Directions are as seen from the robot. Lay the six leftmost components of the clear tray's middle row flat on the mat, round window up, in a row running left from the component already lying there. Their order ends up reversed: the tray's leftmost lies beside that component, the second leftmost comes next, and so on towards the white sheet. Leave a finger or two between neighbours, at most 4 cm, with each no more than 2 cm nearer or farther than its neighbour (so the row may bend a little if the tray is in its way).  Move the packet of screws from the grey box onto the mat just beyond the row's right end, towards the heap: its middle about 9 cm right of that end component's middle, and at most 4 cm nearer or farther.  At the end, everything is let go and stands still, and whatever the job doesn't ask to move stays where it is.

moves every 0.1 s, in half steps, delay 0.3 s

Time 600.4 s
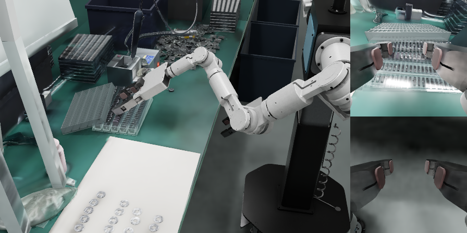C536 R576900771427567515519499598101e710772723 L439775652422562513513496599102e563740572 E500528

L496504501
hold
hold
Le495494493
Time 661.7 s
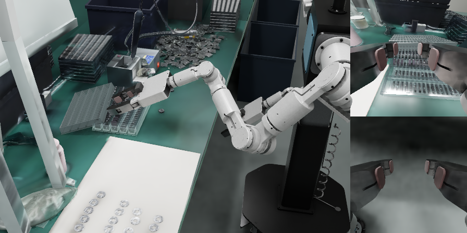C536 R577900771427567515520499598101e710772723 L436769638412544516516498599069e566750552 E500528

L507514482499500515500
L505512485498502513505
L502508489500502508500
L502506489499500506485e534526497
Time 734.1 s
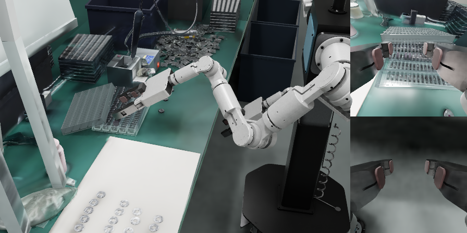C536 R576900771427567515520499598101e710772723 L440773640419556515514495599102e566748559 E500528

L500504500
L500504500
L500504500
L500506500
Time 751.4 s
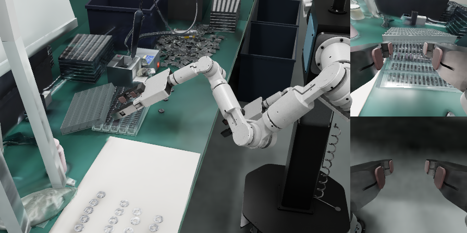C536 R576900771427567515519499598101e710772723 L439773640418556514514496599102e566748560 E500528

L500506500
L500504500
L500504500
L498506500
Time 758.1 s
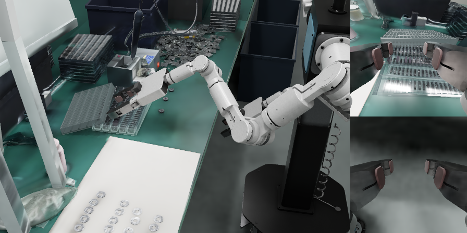C536 R576900771427567515519499598101e710772723 L435773641418556514514496599102e564746561 E500528

L508500498
L506500499
L506500499
L506500499
L504500499
L504500497
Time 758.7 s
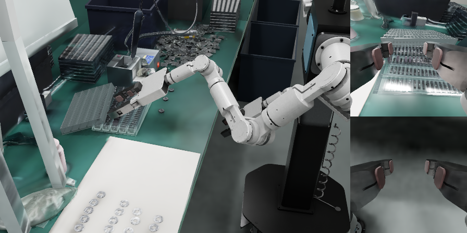C536 R576900771427567515519499598101e710772723 L436772641418556514514496599102e564746561 E500528

L506500499
L506500497
L506500497
L506502497
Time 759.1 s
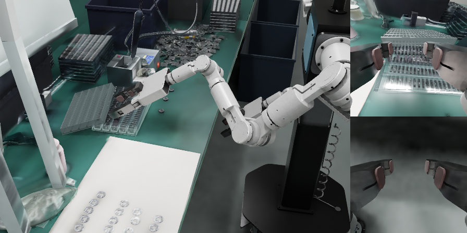C536 R576900771427567515519499598101e710772723 L437772641418556514514496599102e565747561 E500528

L504502499
hold
L502502500
hold
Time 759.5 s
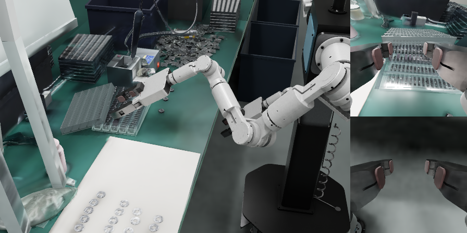C536 R576900771427567515519499598101e710772723 L438773640418556514514496599102e565747560 E500528

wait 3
L502502500
L504506499
L504506499
L502506500
hold
L502504500
L502504500
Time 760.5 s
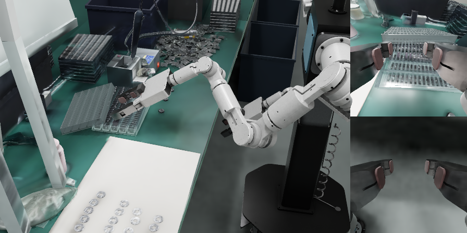C536 R576900771427567515519499598101e710772723 L439774640418556514514496599102e566748560 E500528

L500506500
L500504500
L500504500
L500506500
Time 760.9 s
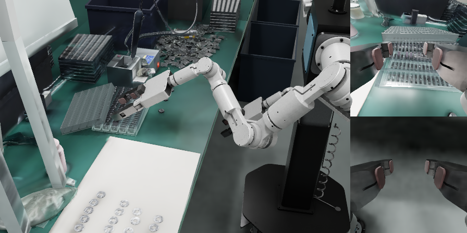C536 R576900771427567515519499598101e710772723 L439775640418556514514496599102e566749560 E500528

L500506500
L500504500
L500504500
L502506500
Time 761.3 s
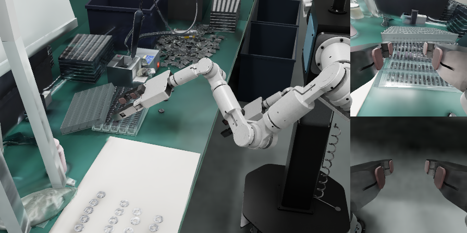C536 R576900771427567515519499598101e710772723 L439775640418555514514496599102e566749560 E500528

hold
hold
hold
hold
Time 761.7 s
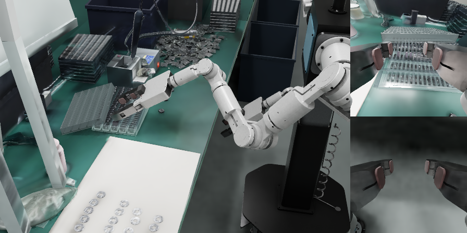C536 R576900771427567515519499598101e710772723 L439775640418555514514496599102e566749560 E500528

L499502504500500498500
L495502507499500494500
L494500503498500492500
L494498503501498494500
L494498503501498494500
L496500501498500492500
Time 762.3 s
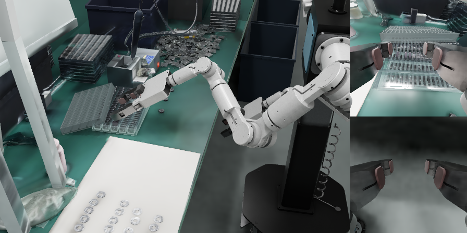C536 R576900771427567515519499598101e710772723 L438775641420558514515497599101e565747561 E500528

L496498501499500494500
L494498501499500494500
L494500501e483478495
L496500501e488486488
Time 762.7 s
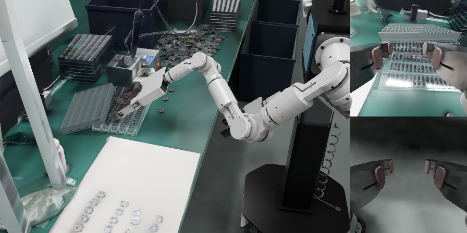C536 R576900771427567515519499598101e710772723 L437775641423562513514497599102e562742563 E500528

L496500499
L496502501
hold
hold
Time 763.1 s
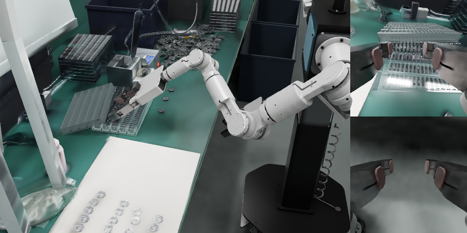C536 R576900771427567515519499598101e710772723 L437776641424563513514497599101e560740563 E500528

L502500498
L504498497
hold
hold
L498500500
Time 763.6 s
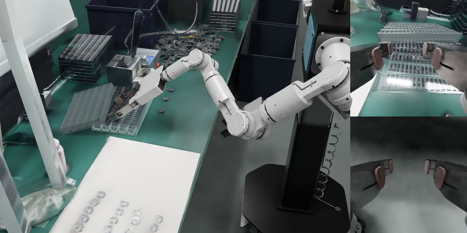C536 R576900771427567515519499598101e710772723 L436776641424563513514497599101e560740563 E500528

L496502501
hold
hold
L502498500
L504498499
hold
hold
L498502500
L496502501
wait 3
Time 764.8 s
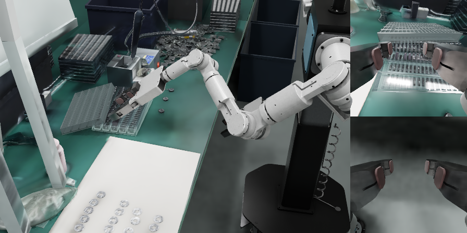C536 R576900771427567515519499598101e710772723 L436776641424563513514497599102e560739563 E500528

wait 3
L502500498499500494500
L504498497500500488500
L500494500501500494500
L498496500
L498502500
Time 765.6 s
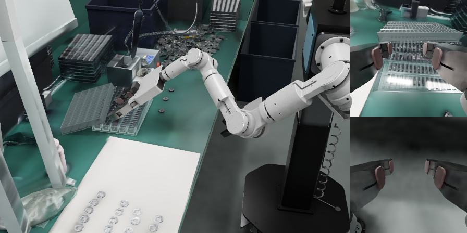C536 R576900771427567515519499598101e710772723 L436776641427567513514496599102e559738564 E500528

L498502500
Le493490493
Le491488494
L500498498499500494500
